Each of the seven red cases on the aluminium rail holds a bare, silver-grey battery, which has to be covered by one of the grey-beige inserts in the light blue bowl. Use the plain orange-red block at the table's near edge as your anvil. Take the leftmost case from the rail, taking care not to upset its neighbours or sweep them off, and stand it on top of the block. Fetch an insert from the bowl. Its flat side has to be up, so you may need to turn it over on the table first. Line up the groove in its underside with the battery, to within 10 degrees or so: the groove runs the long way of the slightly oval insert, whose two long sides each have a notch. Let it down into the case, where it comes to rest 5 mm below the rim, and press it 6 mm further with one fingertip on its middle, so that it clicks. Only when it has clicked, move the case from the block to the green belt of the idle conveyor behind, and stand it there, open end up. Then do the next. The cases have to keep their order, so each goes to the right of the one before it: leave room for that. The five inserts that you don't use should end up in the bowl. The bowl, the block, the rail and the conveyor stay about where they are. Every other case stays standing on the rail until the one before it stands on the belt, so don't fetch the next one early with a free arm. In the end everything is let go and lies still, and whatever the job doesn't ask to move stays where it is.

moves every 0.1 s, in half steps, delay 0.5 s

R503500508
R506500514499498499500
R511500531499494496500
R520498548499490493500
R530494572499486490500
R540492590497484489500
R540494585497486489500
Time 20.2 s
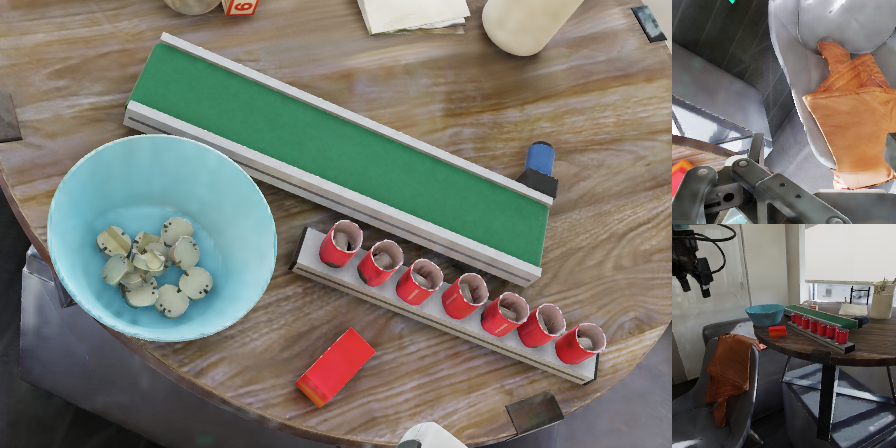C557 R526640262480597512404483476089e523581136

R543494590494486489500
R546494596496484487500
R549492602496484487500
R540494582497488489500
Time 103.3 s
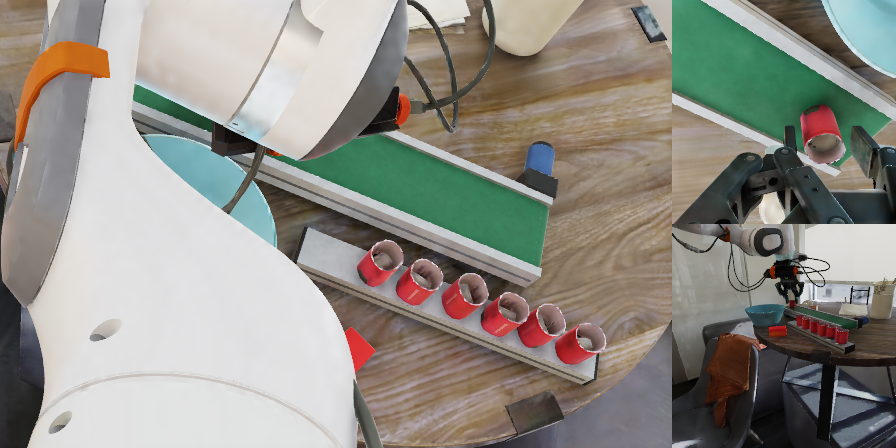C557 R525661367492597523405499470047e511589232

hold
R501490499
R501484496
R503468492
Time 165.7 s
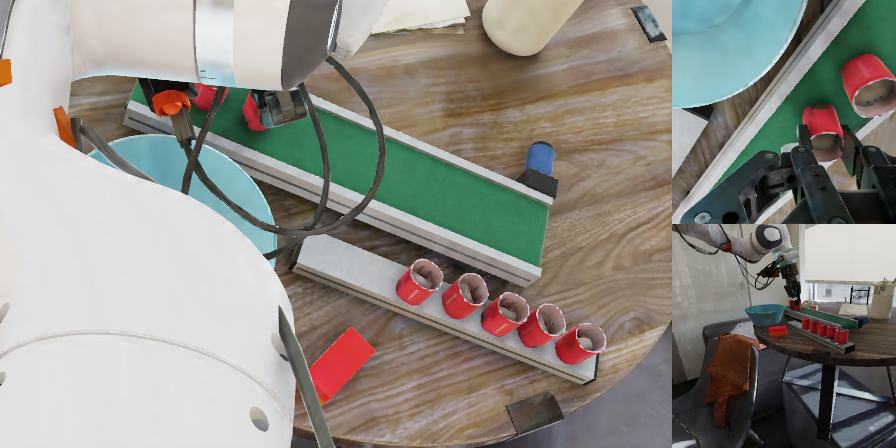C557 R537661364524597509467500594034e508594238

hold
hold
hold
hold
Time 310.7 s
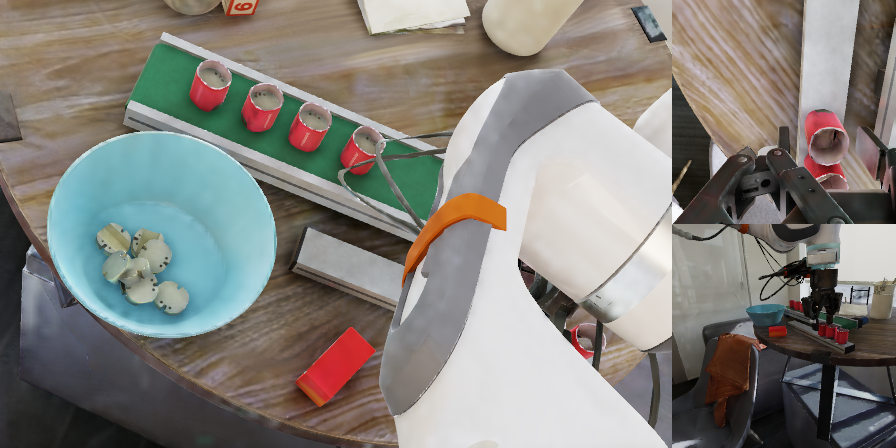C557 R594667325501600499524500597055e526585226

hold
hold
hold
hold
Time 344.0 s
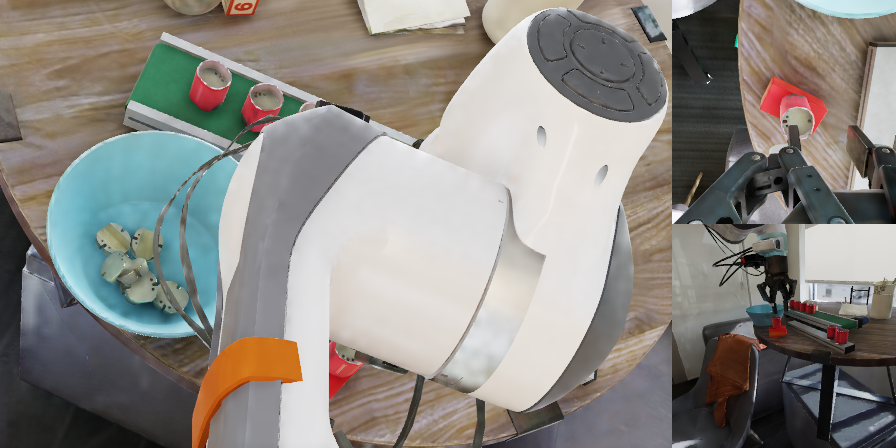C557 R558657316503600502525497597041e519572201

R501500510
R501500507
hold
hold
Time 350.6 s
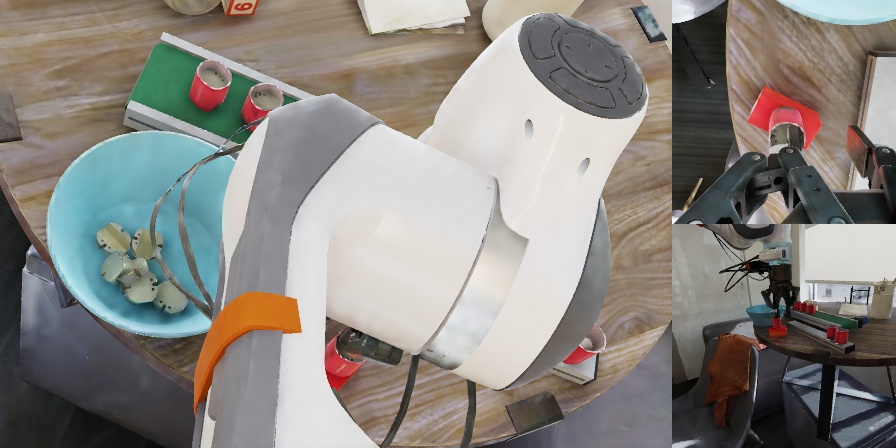C557 R558663318500600500524500597041e518573206

R500494494
R500480494
R500468494
R500460494
R500450494499498499500
R499452490496498493513
R499456487493498487513
R494464480491500477510
R491472475489500469500
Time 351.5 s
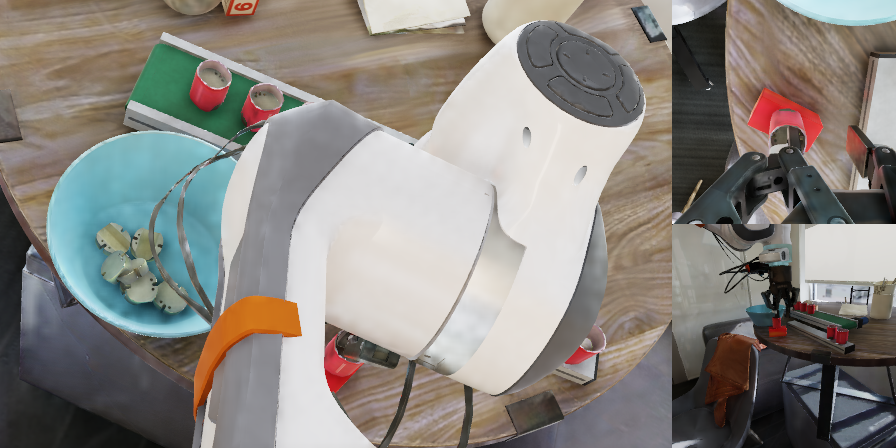C557 R558663318500600501524499597041e518573206

R489478469489500466500
R487484465489500466500
R491486463491500472500
R496486465493500476500
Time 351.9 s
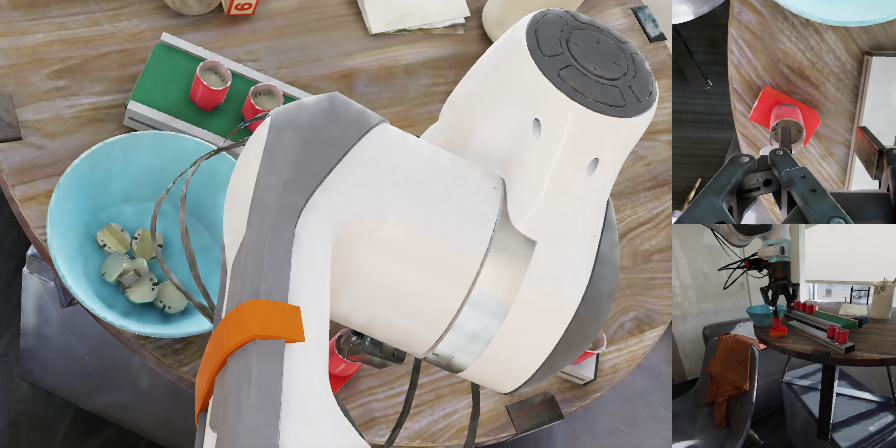C557 R558660318503600501524499597055e518573204

R503490469496500482500
R508496472497498486500
R511500477499498490500
R511502486500498492500
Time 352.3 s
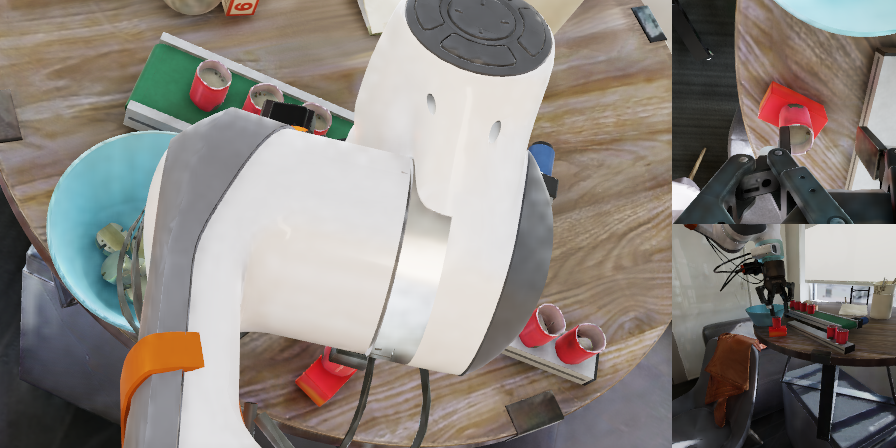C557 R555660316517598496524499597054e517572203

R511498491500498492500
R513496493501498493500
R516496496501498493500
R517496494501500493500
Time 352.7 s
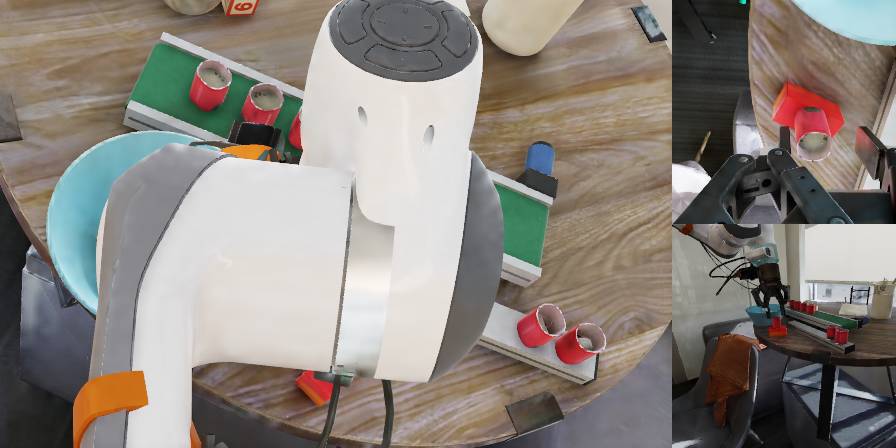C557 R555662313522597494524501597054e517572201

R518496496501500493500
R517492497501500493500
R517488497500498492500
R516484499500498492500
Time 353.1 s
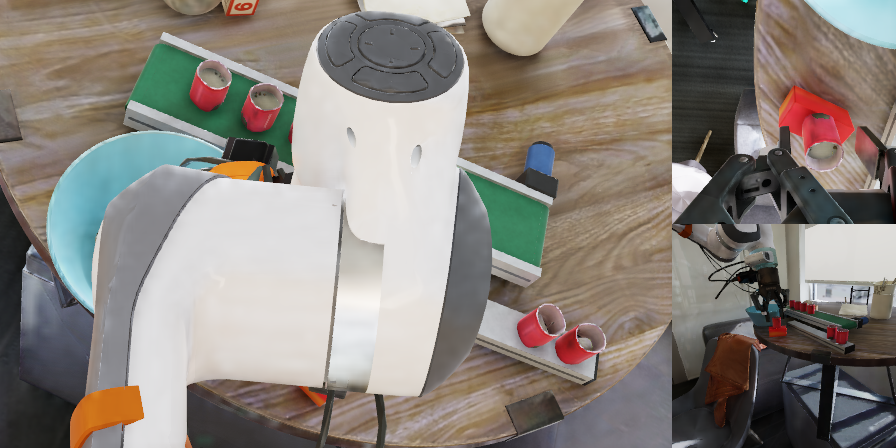C557 R555665312522597494524501597054e517572201

R516482499500498492500
R514482500501498493500
R514482500501498493500
R511484500
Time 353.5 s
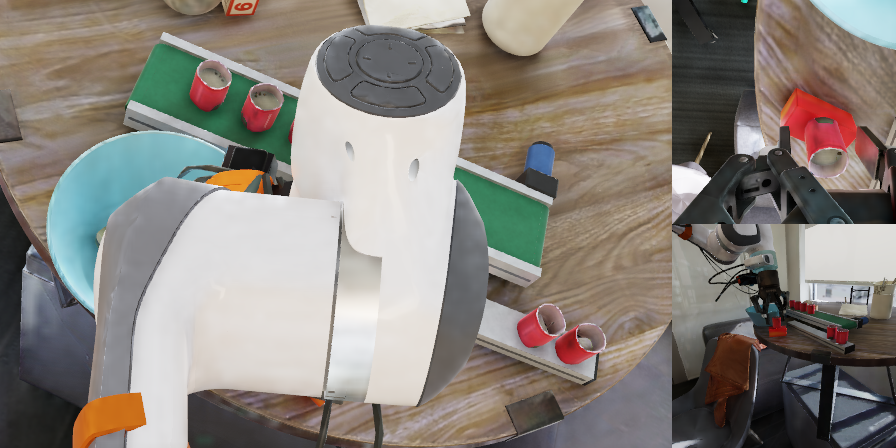C557 R555667311522597494524501597054e517572201

R507486499
R503490500
R500494500
hold
hold
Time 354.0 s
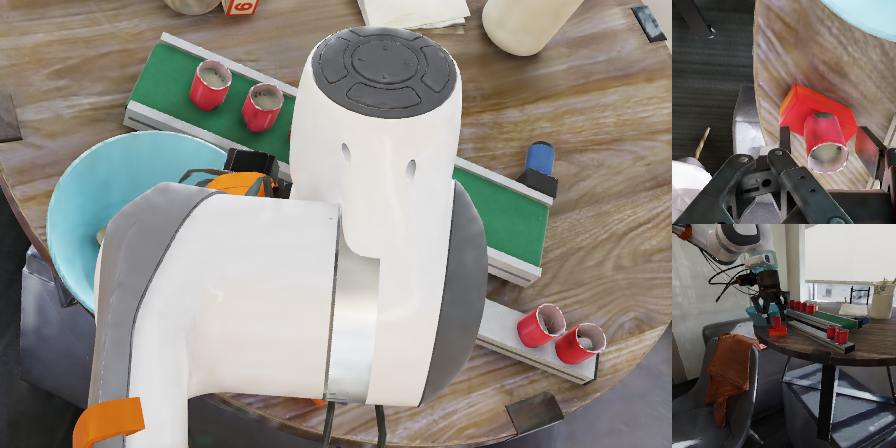C557 R557666311525597494523500597054e517572201

hold
hold
R499502499497502500460
R499502499497502500460
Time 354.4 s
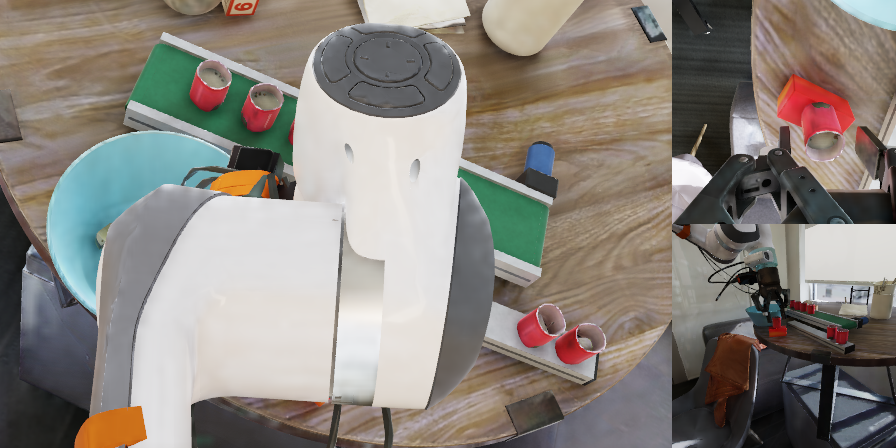C557 R557664312525597495523499597054e517571200

R499502499497500500460
R499502499497500500460
R500502500499500499469
R500502500500500500473
R500500500500500500473
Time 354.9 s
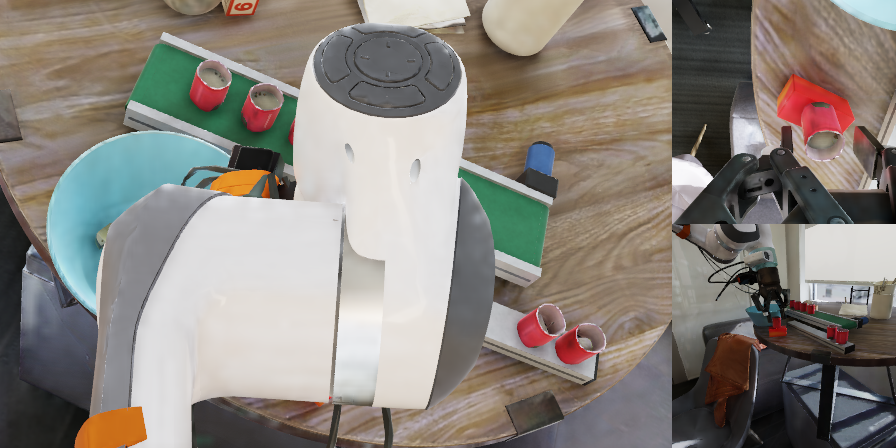C557 R557664311525597495523499597041e517571200

R501500501500500500473
hold
hold
hold
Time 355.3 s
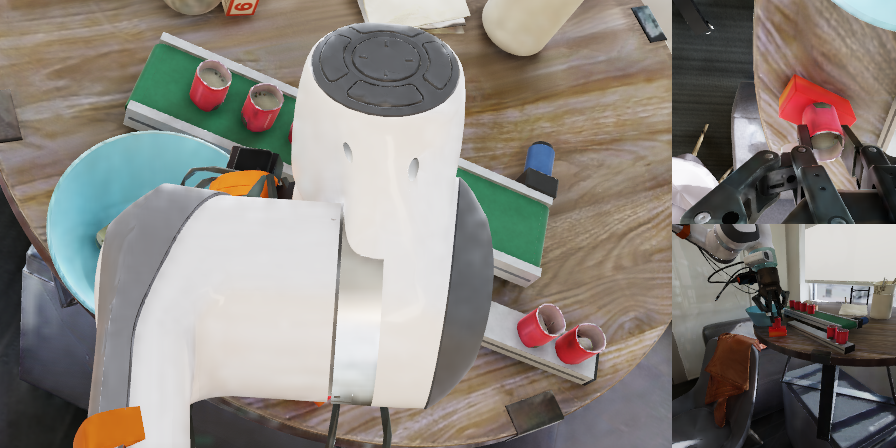C557 R557664311525597494523499597027e517571200

hold
R501494501
R501486501
R501474504
R501462507
R506454523500492500490
R510450535500484500490
R519454558500474503490
R524460578500470503490
R522472572499474504490
R524482580499474504490
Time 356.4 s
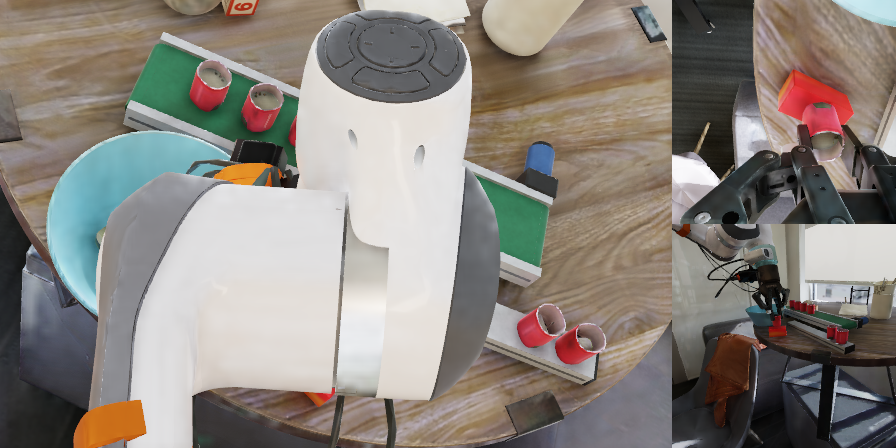C557 R557661312526596494524499597027e517572201

R526486588497474506490
R527488589497474506490
R530492597499474504490
R533494603499472504490
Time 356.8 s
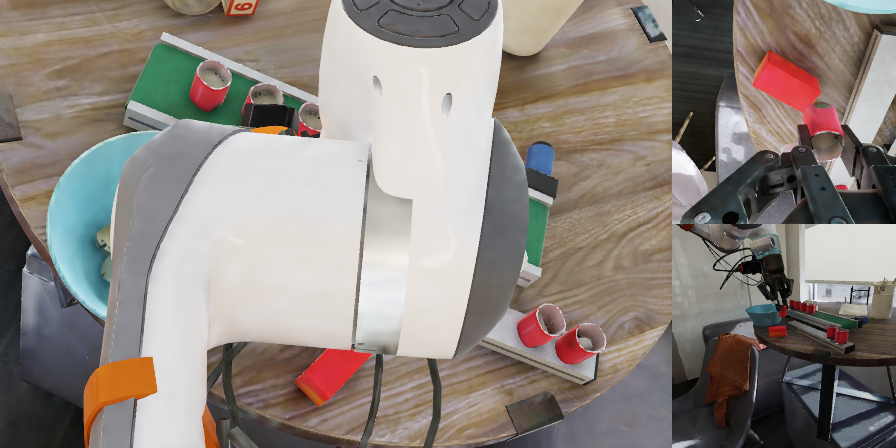C557 R560654320528596498512498599027e516573204

R527498589499476504490
R527502586499476504490
R526504585499476504490
R519502566500482506490
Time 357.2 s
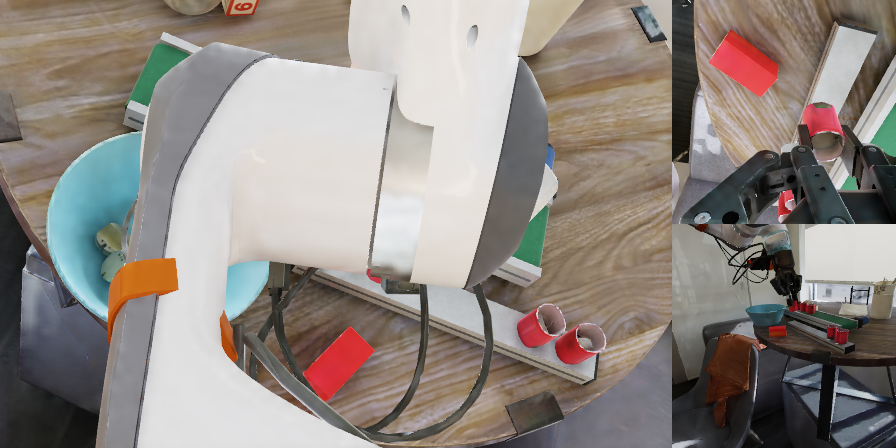C557 R563652330528596501500499600027e515576213

R519506564500484506490
R517508559500486506490
R513506549501488507490
R512512545501490507490
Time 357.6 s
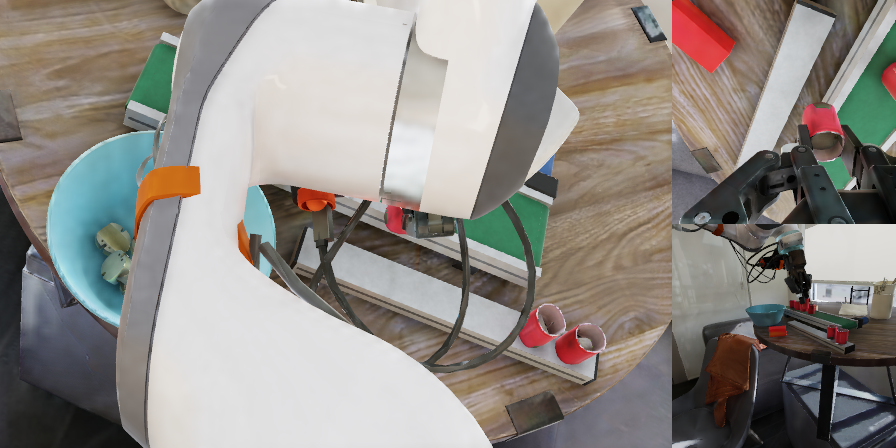C557 R567652342528596503489500599027e515582223

R510514538501492507490
R509512531501492507490
R506514525501494507490
R506514520501494507490
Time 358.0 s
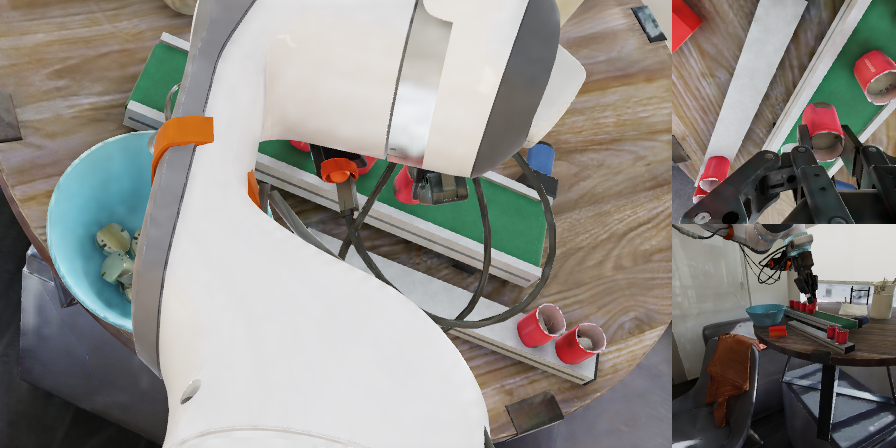C557 R570654349528596504484501599027e516587230

R504512516503496506490
R503514514504496507490
R503514514504496507490
R503514514504496507490
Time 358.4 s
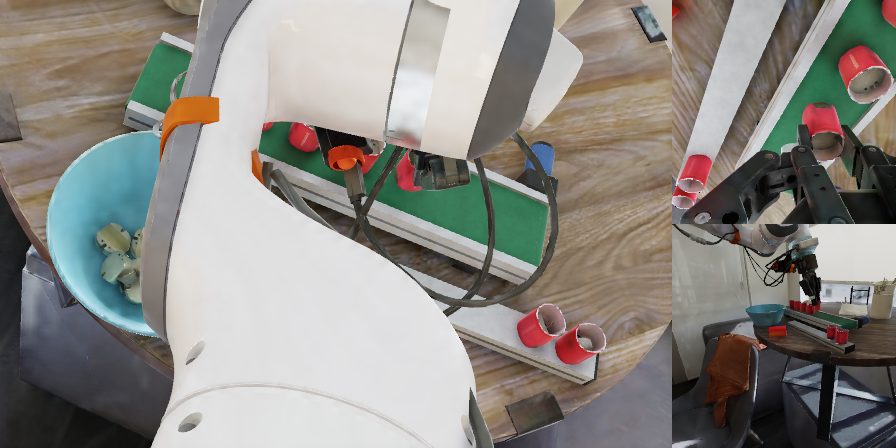C557 R571656352528596504482502598027e516590234

R503514514504496507490
R503510514506496508490
R503506514507496507490
R503502514507496507490
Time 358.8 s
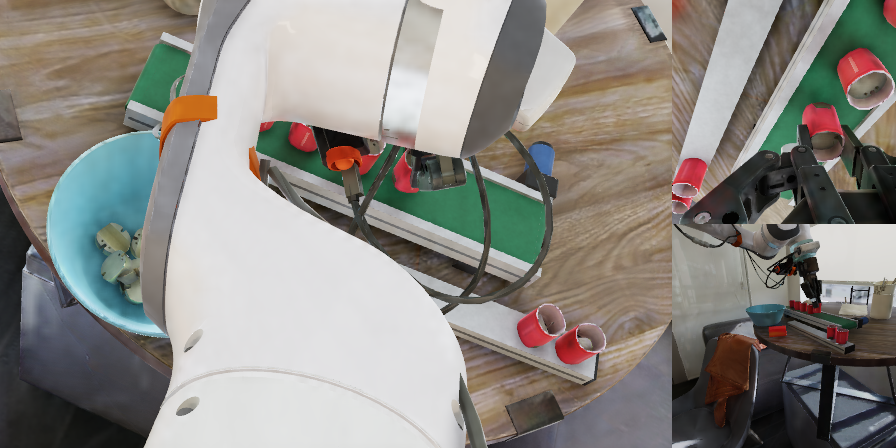C557 R571658353529596503482503598027e516591235

R503500514507496507490
R504500513507496507490
R504500513507496507490
R504500510506496506490
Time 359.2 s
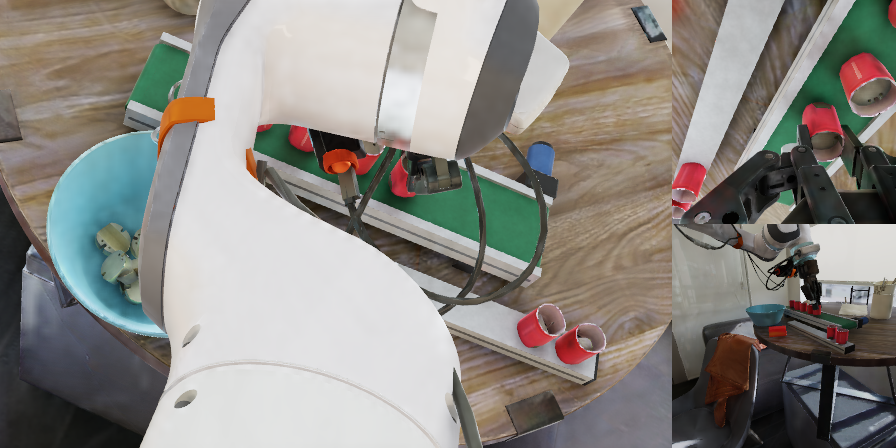C557 R571660353529596502482503598027e517592236

R501500504504498504490
hold
R496500499
R494500497
R496500496
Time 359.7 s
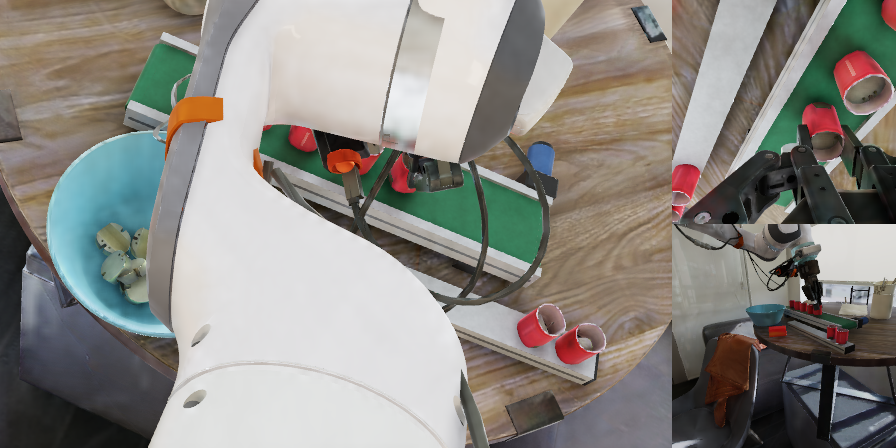C557 R571660354527596504481501598027e517592236

R499498496
R499498496
R500498494
R500498494
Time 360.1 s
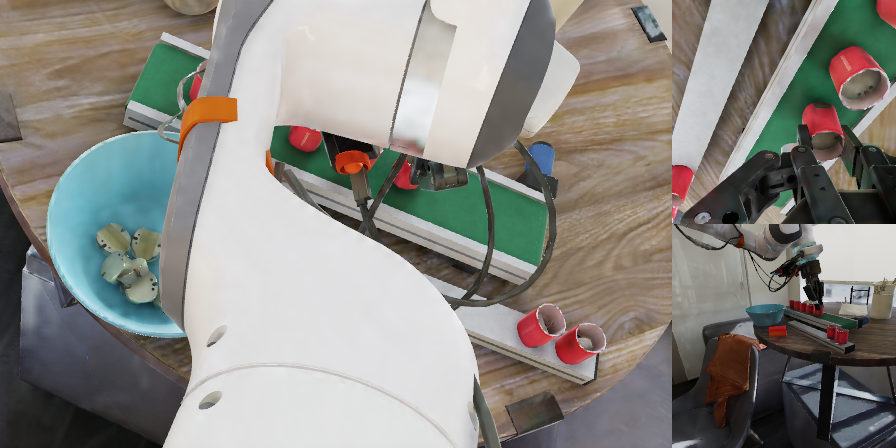C557 R571660355526596506480499598027e518592236

R499500496
hold
hold
hold
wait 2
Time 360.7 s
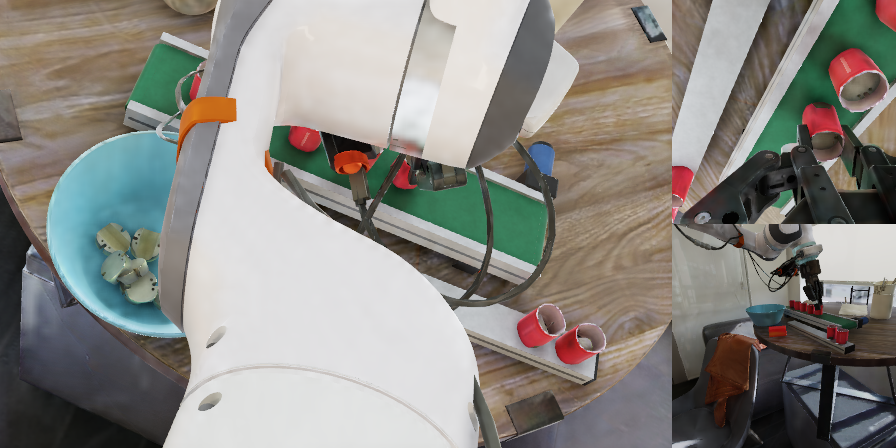C557 R571660355525597506480499598027e518592235

R500502500
R500506500
R501506499499500499519
R503504500499500499519
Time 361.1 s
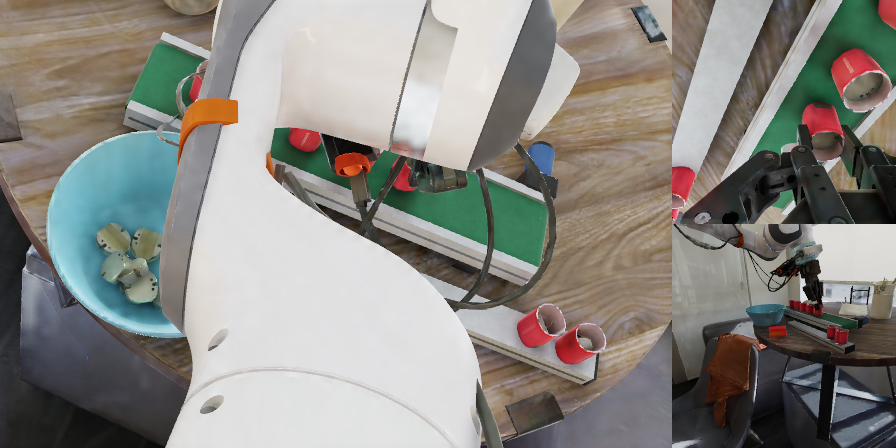C557 R571660354525597506480499598027e518591235

R503502500499500499519
R503500500499500499512
hold
hold
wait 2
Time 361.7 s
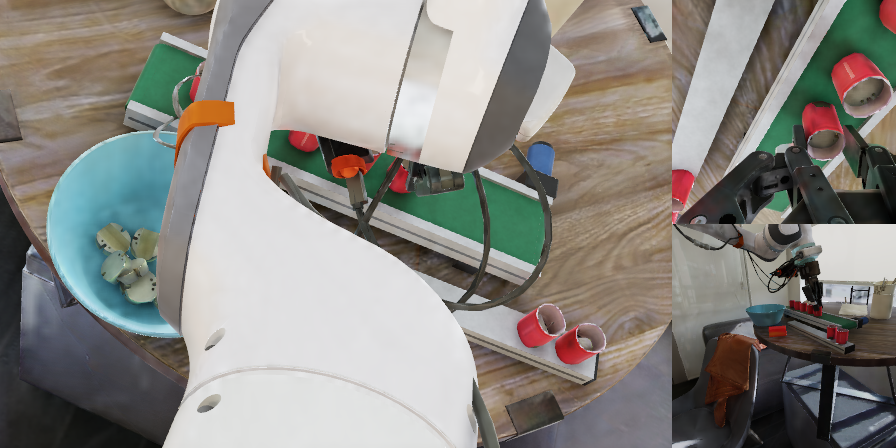C557 R571661354525597506480500598043e518591235

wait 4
R500492500
R500484500
R496468499
R492452497
R493446493500502500500
R496444490500504500500
R507454482501512504500
R515462476503522508500
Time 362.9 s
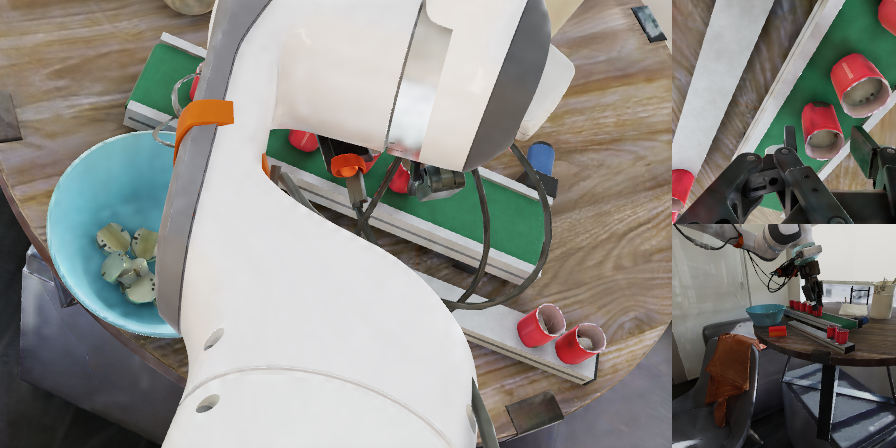C557 R570660354525597506480500598046e517591235

R528470466504534513508
R537476460507544518508
R549482450507548521506
R558486445509552523500
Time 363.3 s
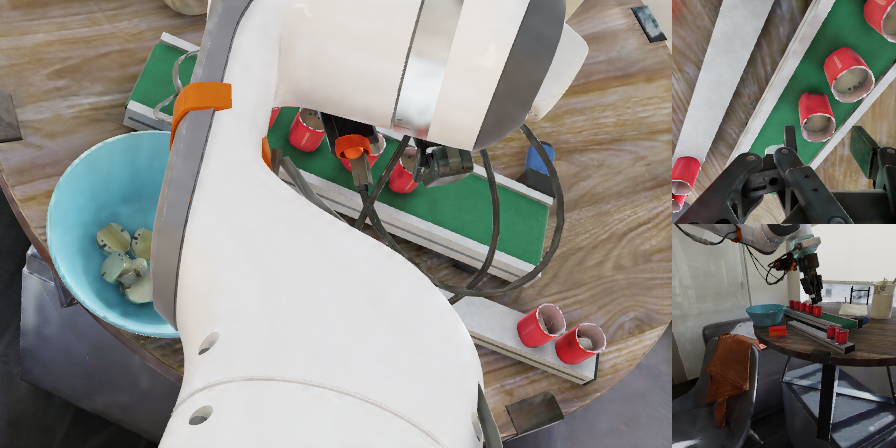C557 R570653354525597506481499598046e518590234

R561490439506552523500
R561496436506552523500
R538500453504540518500
R537504455504540518500
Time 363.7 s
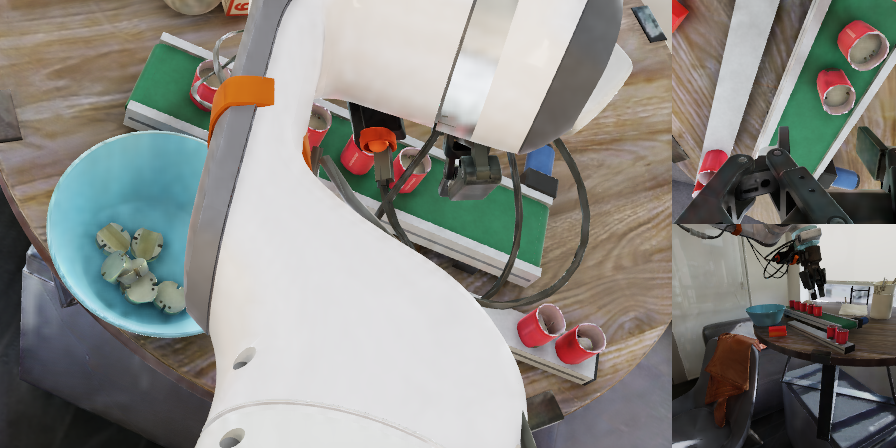C557 R576649348521598503498497600055e520589233

R537510452504542518500
R541514447504544518500
R546518445503544520500
R539520449503538517500
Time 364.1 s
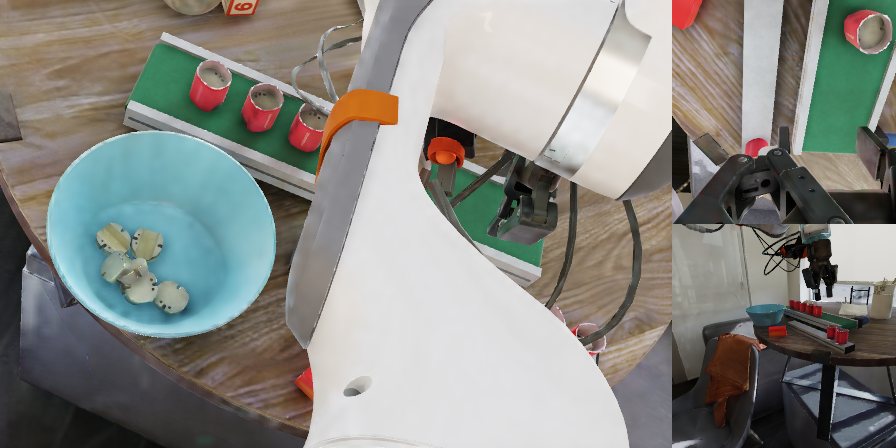C557 R587648339514599501521496598055e524588231

R532520456503534517500
R514514472503524511500
R508516477503520511500
R504516482503516508500
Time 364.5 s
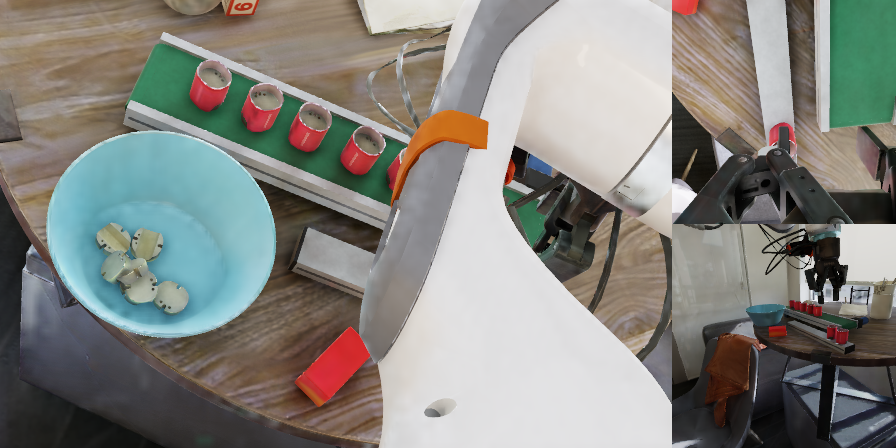C557 R595650332508600500539497592055e527588230

R503516486503514508500
R504516487503512508500
R503516492504510507500
R501516493504508507500
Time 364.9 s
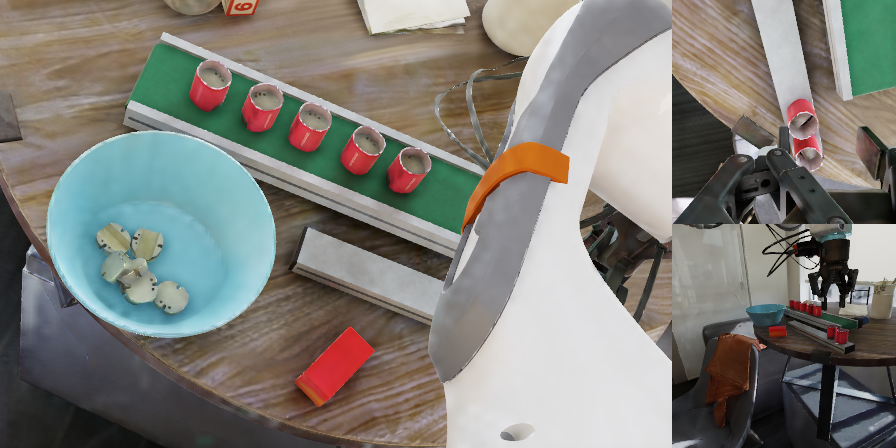C557 R601652327504600499550499587055e529588229

R500520497506508506500
R499520501506506506500
R497516503507506504500
R497514506506506503500
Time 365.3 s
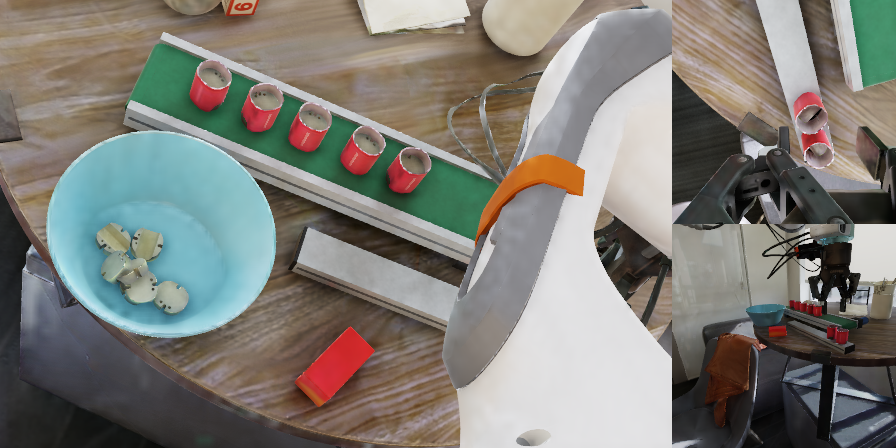C557 R603654324503600498553500585055e530588229

R497514506506506503500
R496510507506504503500
R496508507506504503500
R496506507506504503500
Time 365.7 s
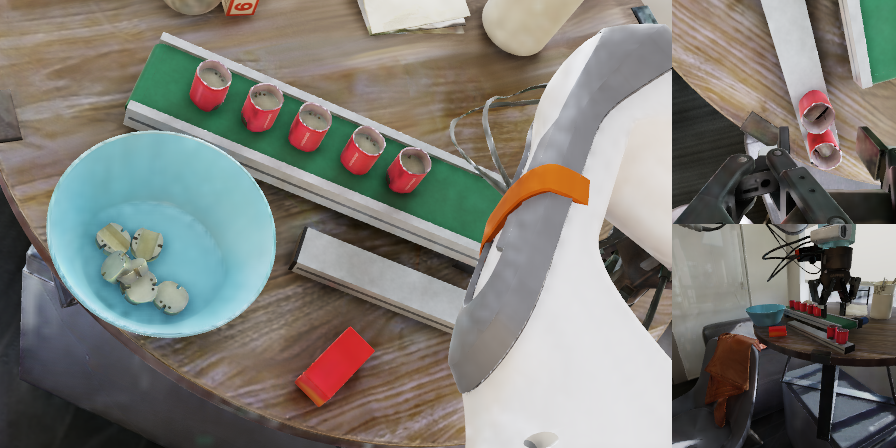C557 R603657323502600497553502585055e530588228

R494504509506504503500
R494504509507504504500
R496502507506504503500
R496502504504504501500
